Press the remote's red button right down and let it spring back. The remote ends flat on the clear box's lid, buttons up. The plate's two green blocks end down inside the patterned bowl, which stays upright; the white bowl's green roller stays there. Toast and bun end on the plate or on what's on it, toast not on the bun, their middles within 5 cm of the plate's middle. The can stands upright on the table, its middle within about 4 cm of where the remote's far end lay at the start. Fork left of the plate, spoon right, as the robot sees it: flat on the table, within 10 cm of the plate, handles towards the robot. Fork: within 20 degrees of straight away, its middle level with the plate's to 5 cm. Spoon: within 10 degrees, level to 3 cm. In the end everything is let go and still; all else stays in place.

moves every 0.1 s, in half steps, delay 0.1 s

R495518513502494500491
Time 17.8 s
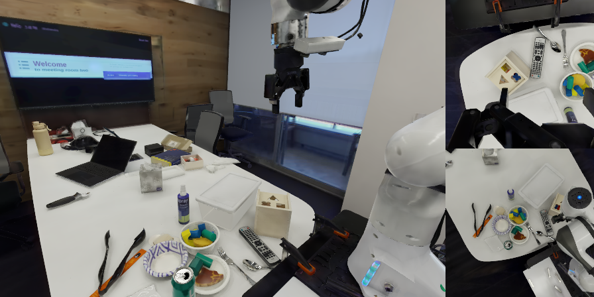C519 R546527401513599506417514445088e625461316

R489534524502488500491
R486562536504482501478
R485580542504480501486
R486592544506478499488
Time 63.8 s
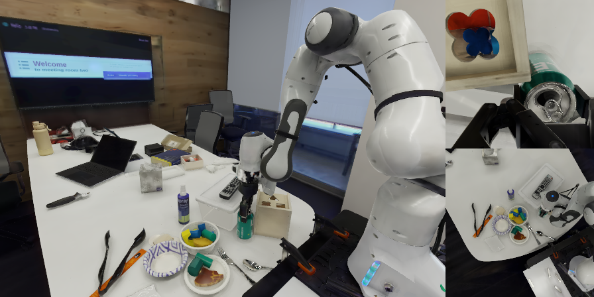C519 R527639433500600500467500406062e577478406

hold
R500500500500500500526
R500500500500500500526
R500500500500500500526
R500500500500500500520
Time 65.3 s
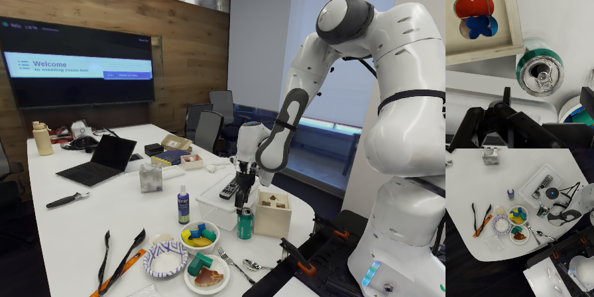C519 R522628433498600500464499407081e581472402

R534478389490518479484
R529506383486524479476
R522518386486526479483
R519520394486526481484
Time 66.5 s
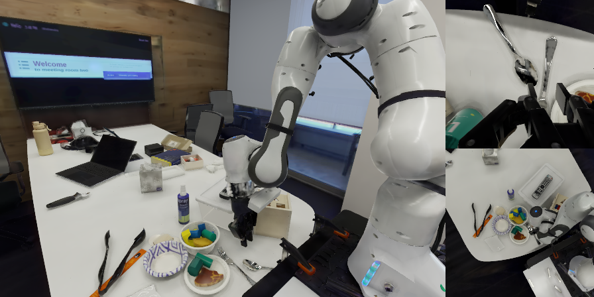C519 R524635392517597483435498424029e569472395

R511570449487522483500
R506562462488518487500
R501556476492512490500
R499548484493508494500e465540513
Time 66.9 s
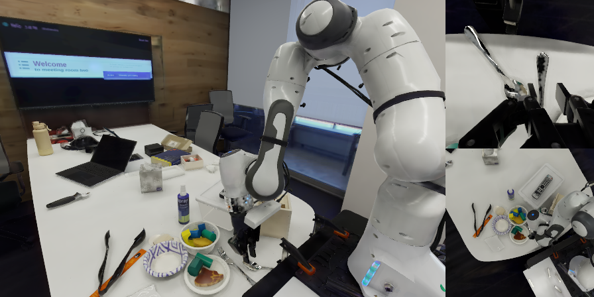C519 R526644385522595478429500430029e563478399

R498540489497506497500
R498534489
R498526489
R498522491
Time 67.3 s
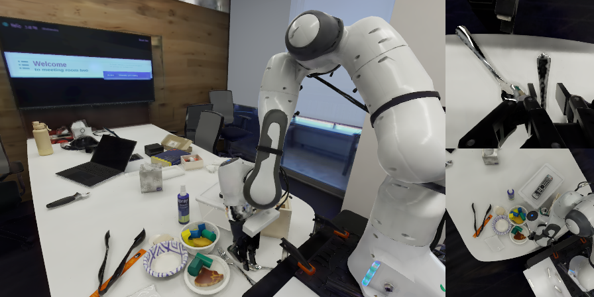C519 R526650384523594477427501431029e559484400

R500520492
R500520492
R500520492
R500514492
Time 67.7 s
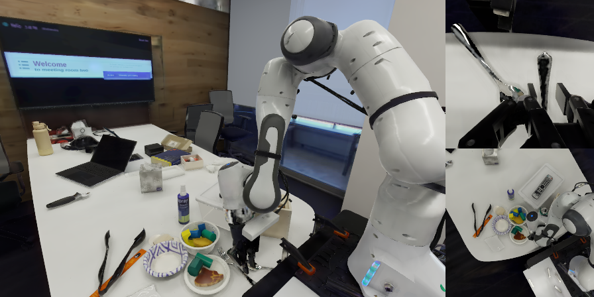C519 R526653384523594476427501431029e557486401

R500508492
R500504492
R499500494
R499500494
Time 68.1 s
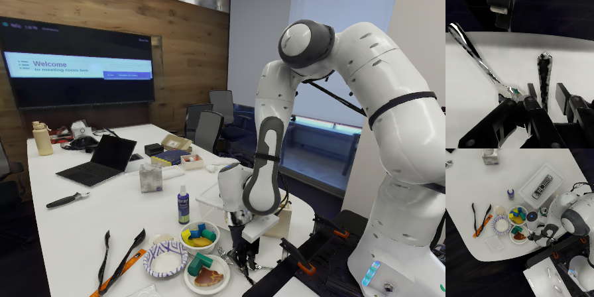C519 R526654383523594476427500432029e556487401

R499500496
R501500496
hold
hold
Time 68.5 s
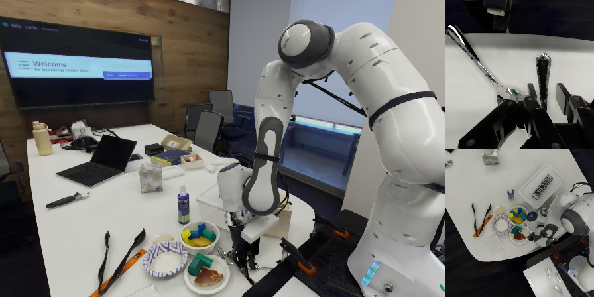C519 R526655383523594475426501432029e555487401

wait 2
R501508496
R501516494
R502522492
R501526494
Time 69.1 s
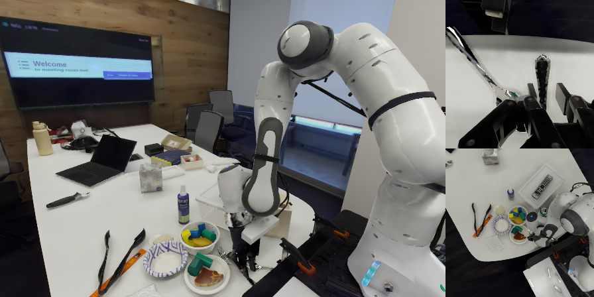C519 R526655382523594475426500433029e555488401

R501526496
R500524498
R500520500
R500516500
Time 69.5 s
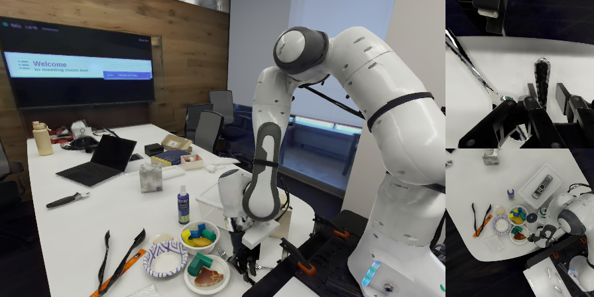C519 R527658381524594474426500432029e553491402

R502514502
R502510502
R501508504
R499504504
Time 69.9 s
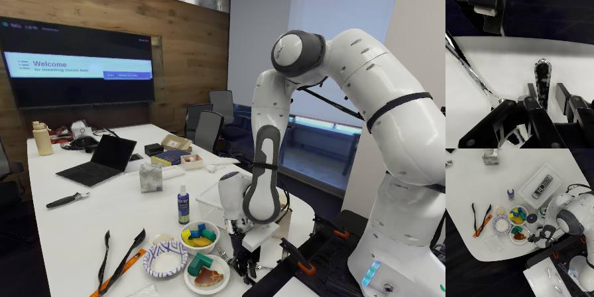C519 R527660380524594474426500432029e552492402

R499502504
R499502504
R499502504
hold
R500502502502498500470
R500502502500498500470
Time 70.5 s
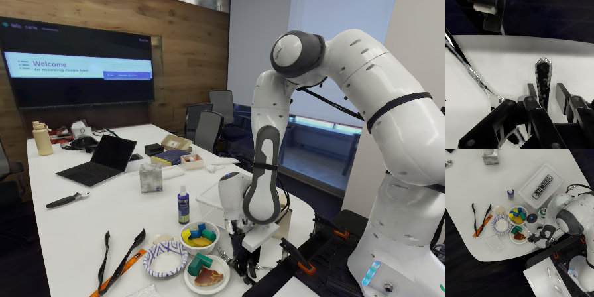C519 R527660380523594474426500432029e552493402

R500502500500498500473
R500502498500500500482
R500502498500500500486
R500502498500500500486
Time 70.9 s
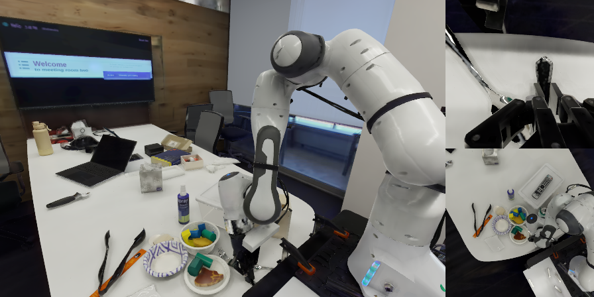C519 R527660381523594475427500431014e552493402

R500502498500500500486
hold
R510490500
R520478502
R524456503
R528436504
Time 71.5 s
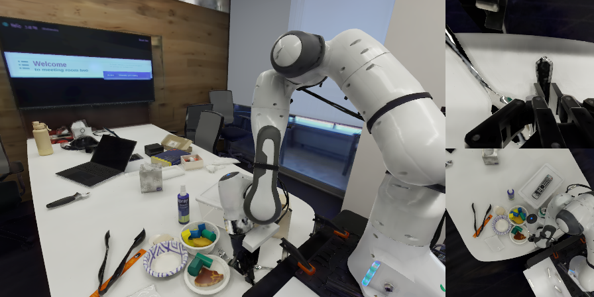C519 R527660381523594475427500432014e552492402

R513398495
R495364485
R475382466
R463412453
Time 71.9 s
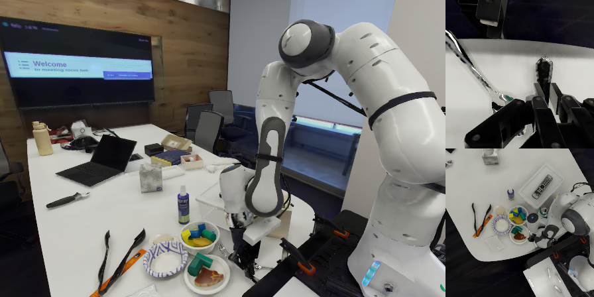C519 R525652380521594474426498432014e556487401

R457446442501498494490
R472468449499498494490
R464482447499500494490
R453490451499500494490
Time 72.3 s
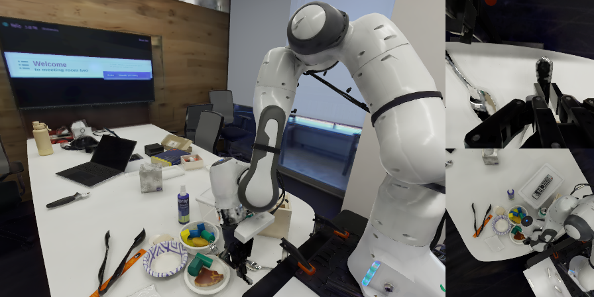C519 R518646372521595476428498431014e556481396

R438494444499500494490
R450496455497500493490
R445500449497500493490
R442500447497502493490
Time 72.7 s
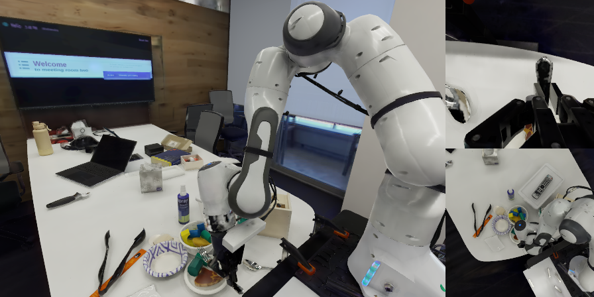C519 R510646365522595476428499430014e551483392

R435502441497502493490
R447500452497502493490
R445500449497500493490
R442500447497500495490
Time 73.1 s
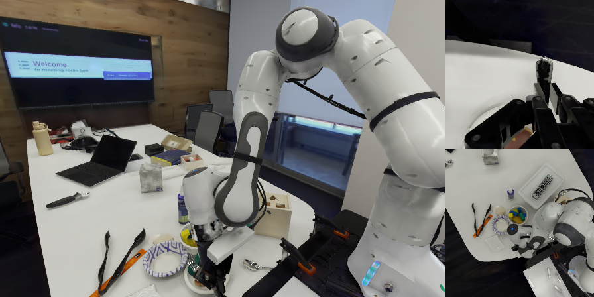C519 R501647358522595477429499430014e545487390

R433500441
R447496452497502495490e468516469
R445506449497502493490e464524468
R448514454497500493490
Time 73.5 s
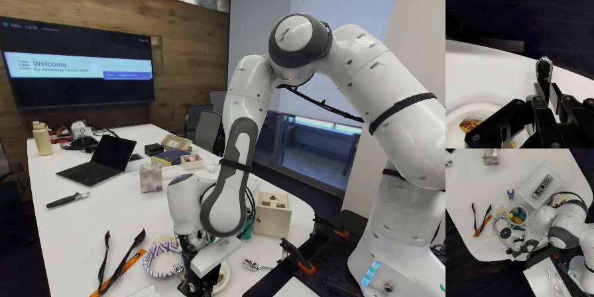C519 R492649350521595476429498430014e540491386

R453516461499500494490
R466528476499500494490
R481534492499502494490
R489536504499502494490
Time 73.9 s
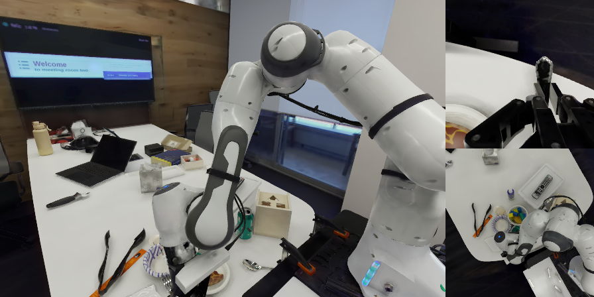C519 R486653344522595476429499429014e535496383

R494524507499502494490
R490516510
R487506512
R485502513
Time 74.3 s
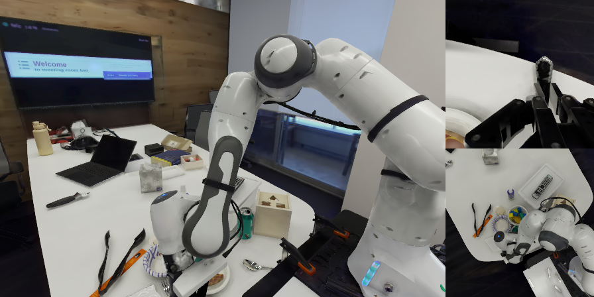C519 R485658345523594476428500430014e533501383

R487500514
R487500514
R489500514
R491500512499496496490
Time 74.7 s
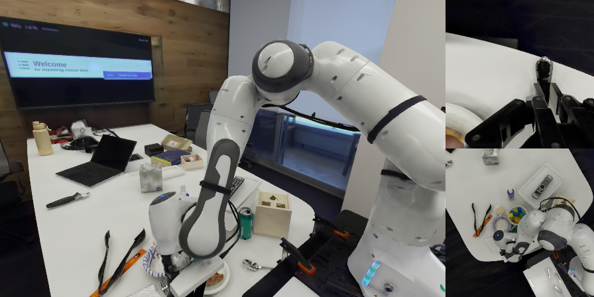C519 R483660347522594476427500431014e532503384

R494496511498494498490
R496496507498494498490
R499496506498496498490
R499496506498496498490
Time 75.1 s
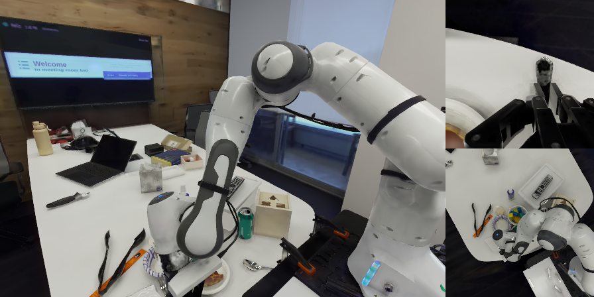C519 R482660347522594476427500431014e532503384

R499496506498496498490
R501496506
R502496502
hold
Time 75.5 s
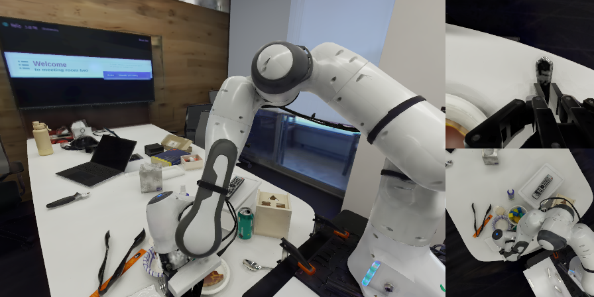C519 R482660348523594476429500430014e532503384

R503496497
R503496497
R503498497
hold
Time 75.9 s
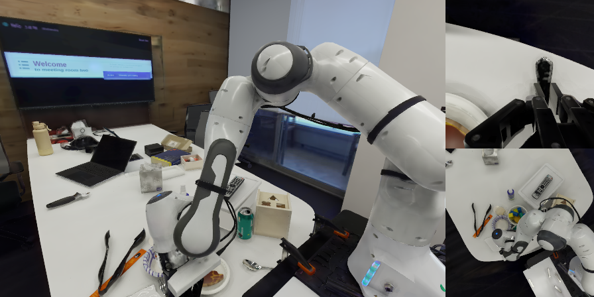C519 R482660348524594476429500430014e532504384

hold
hold
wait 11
R500496500500500500514
R500496500500500500513
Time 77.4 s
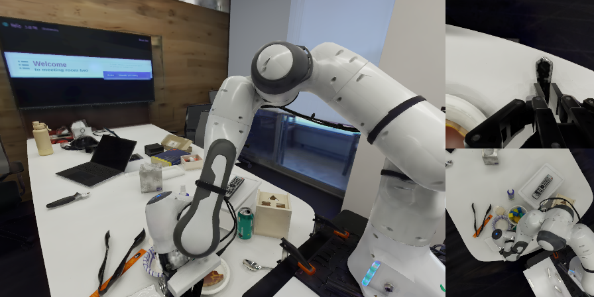C519 R482660348524594476429500430014e532504383

R500496500500500500513
R500496500500500500506
hold
hold
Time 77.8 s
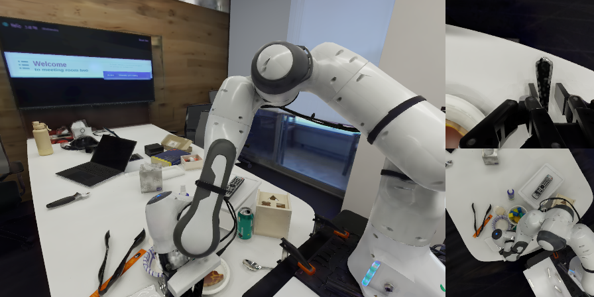C519 R482660348524594476429500430027e532503383

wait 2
R498476510
R492454519
R495452534507514504509
R499458543512526509509
R508470547518538512517
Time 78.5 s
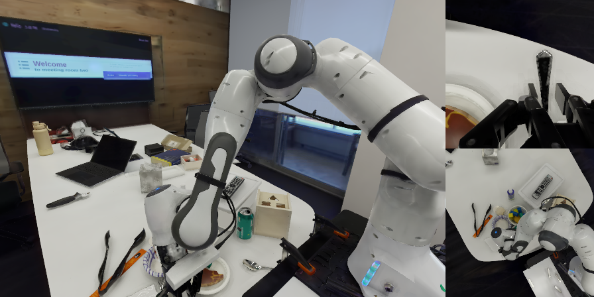C519 R480656351523595477427501432032e533500383

R514482550521544515509
R516488550523546517517
R512490550525546518509
R510488547527546518517
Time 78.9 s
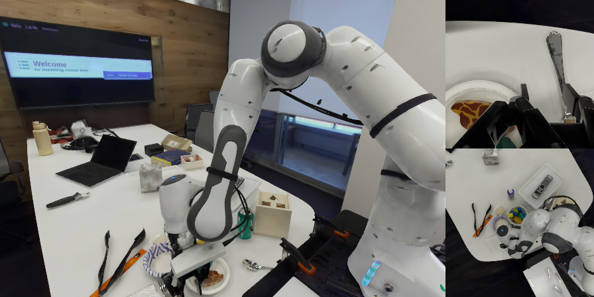C519 R482653360513598483414502449049e536493381

R507486544527546518509
R507484544527546518517
R507484544525546518509
R507484544525546518517
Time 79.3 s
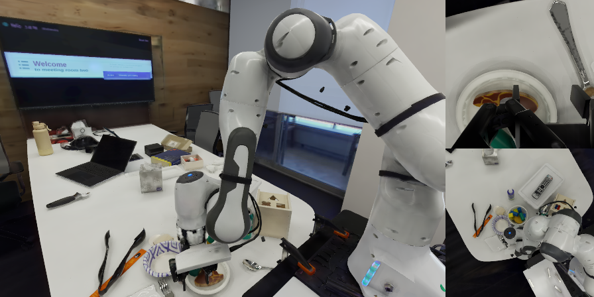C519 R484652367504600493405501468063e536488374

R507486544525544518509
R507488544525544518508
R507490544525544518500
R507490544522544519500
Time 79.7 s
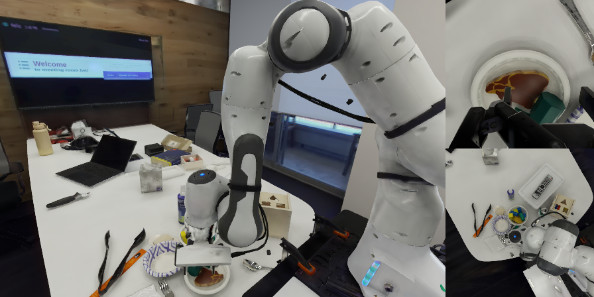C519 R485649377495600508400496493081e534486360

R509492545522544519500
R509496545523542517500
R507502542521536515500
R503508535519528514500
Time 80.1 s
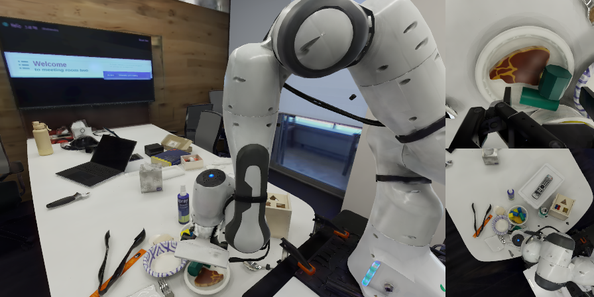C519 R487646383492598519402489514081e533485348

R498518528516520512500
R497524526512512509500
R495526523509508506500
R493528525507506506500
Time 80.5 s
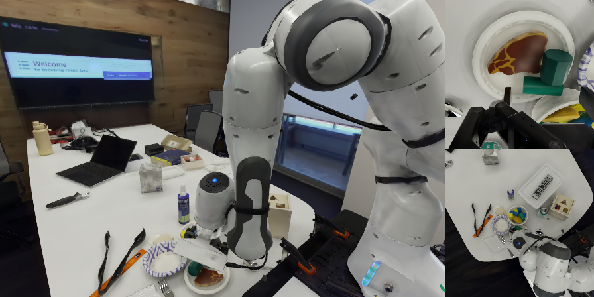C519 R489646388491595528405483527081e532488339

R489526524507506506500
R487526524507504506500
R483524515507502506500
R481524510507500506500
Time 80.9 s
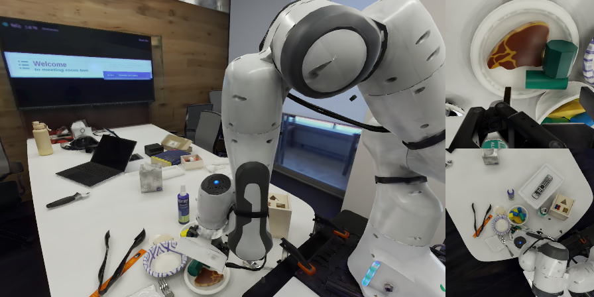C519 R490647391491595530407482531081e531490338

R481522504505498505500
R481520502505496505500
R481520504503496503500
R483518504503496503500
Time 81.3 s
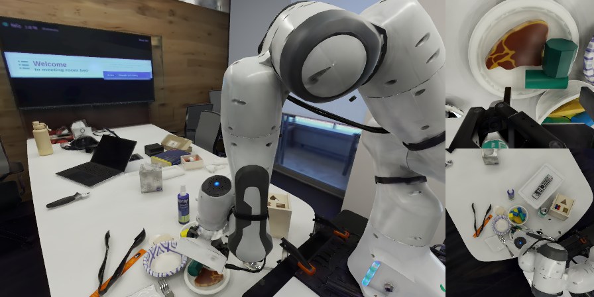C519 R490647391491595531407481532081e531491337

R485518505
R489514504
R494510501
hold
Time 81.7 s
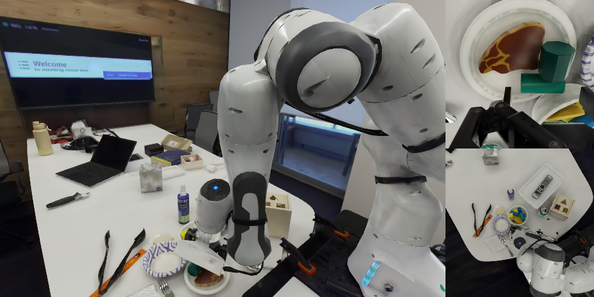C519 R488649392489594532407479530081e529494337

hold
R500494498
R502494498
R502494498
R503494497
R503494497
R503496497
R503496497
R503496497
R505496497
R505496497
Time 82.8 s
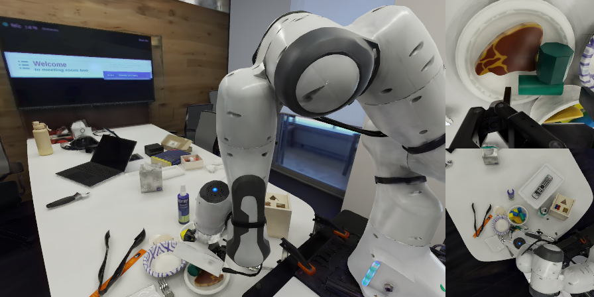C519 R487650392489594533407478530081e529495336

R507498497
R506500499
R504500499
hold
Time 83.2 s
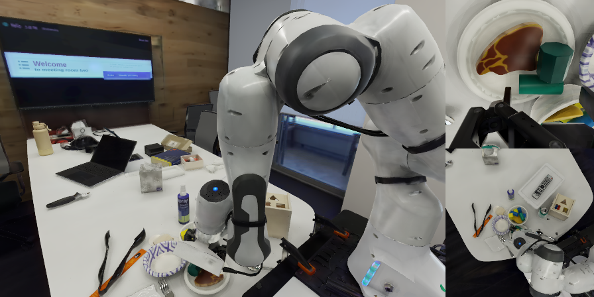C519 R487649392489594533407478530081e529494336

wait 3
R499510504
R497518505
R496524507
R494530507
R492534507
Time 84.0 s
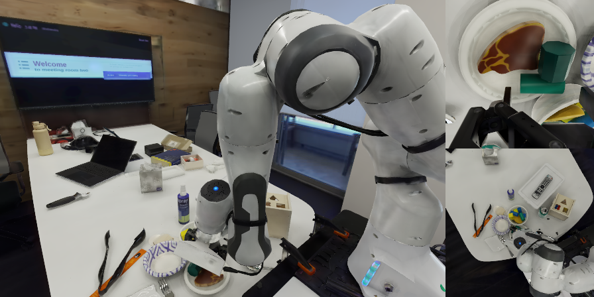C519 R488650392489594532407479530081e529494337

R491538506
R488540508
R486540507
R486534507
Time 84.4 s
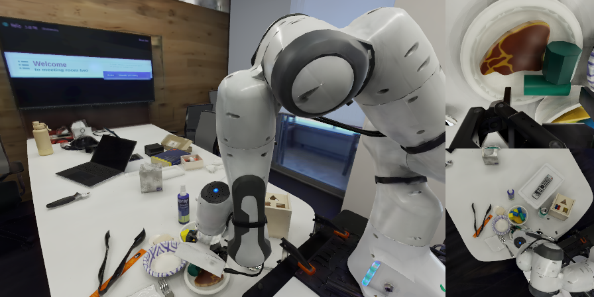C519 R489652392490594532407480531081e528495337

R485530505
R485524505
R485522503
R485522503
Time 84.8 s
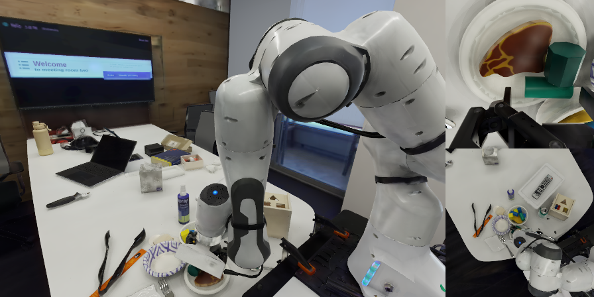C519 R489653393491594532407480530081e527497338

R485522503
R487520503
R491514504
R495508503
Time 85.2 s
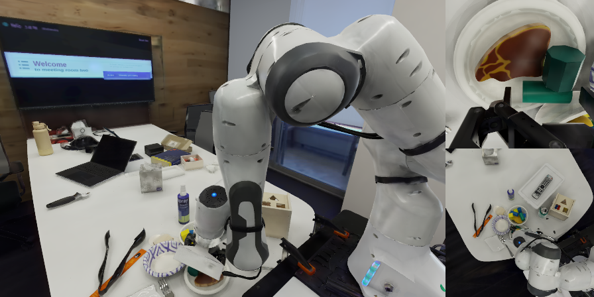C519 R488655393490594532407480530081e526499338

hold
hold
R500496498
R500494498
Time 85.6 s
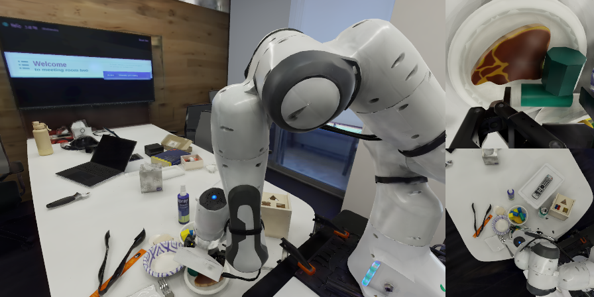C519 R487656393489594532407479530081e526500338

R500494498
R500496498
R500496498
R500496498
R500496498
R500496498
R502496498
R502496498
R502496498
R504498499
R504498499
R506498499
R506498499500502498460
R506500499500502498460
R504498499500500498460
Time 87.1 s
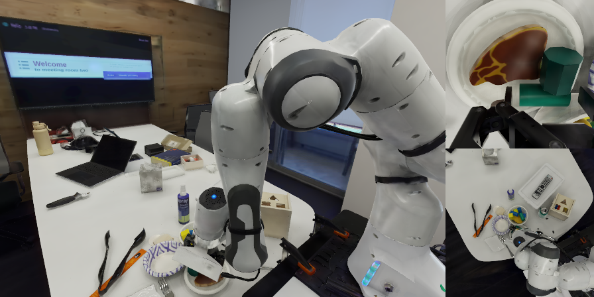C519 R487656393489594532407478530074e526500338

R504498499500500498460
R504500499500500498460
R504500501500500498460
R502500500500500498460
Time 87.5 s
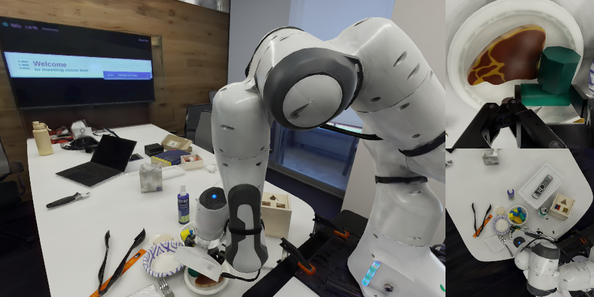C519 R487656393489594532407478531060e526500338

hold
hold
hold
hold
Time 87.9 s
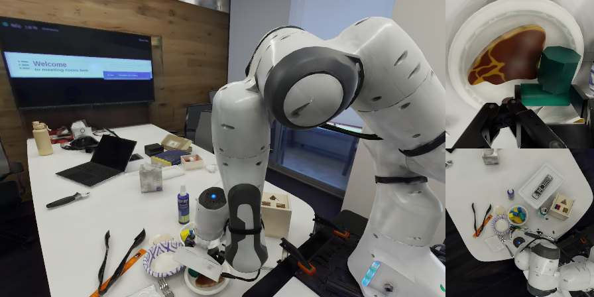C519 R487655393490594532407479531060e526499338

hold
R507490495
R513478488
R515456485
R514434484
R498426491498486500490
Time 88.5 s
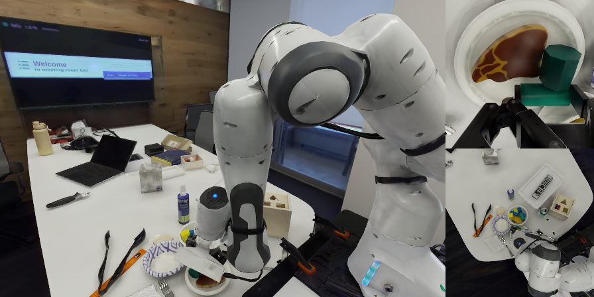C519 R489653391490594533407480530060e527497337

R484426497497472495490
R471440502493458492490
R461452508494450491490
R454462513492448490490
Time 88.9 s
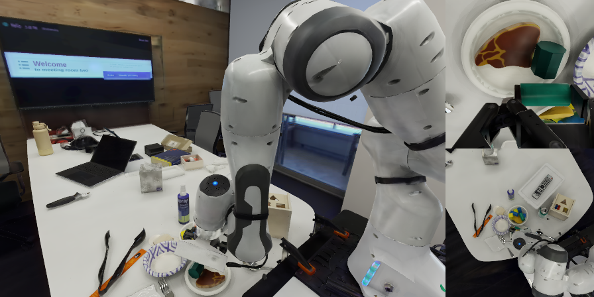C519 R487645390489595531403482518060e532489337

R448470513492446490490
R440474512492444490490
R434476511492444490490
R432476512492444490490
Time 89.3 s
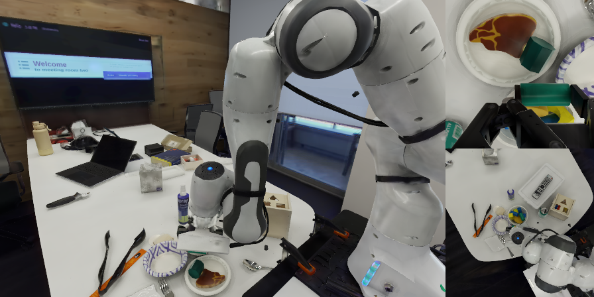C519 R482641391488596524401489492060e534484347

R432476512492444490490
R432476514492444490490
R431476516493444492490
R433476516493444492490
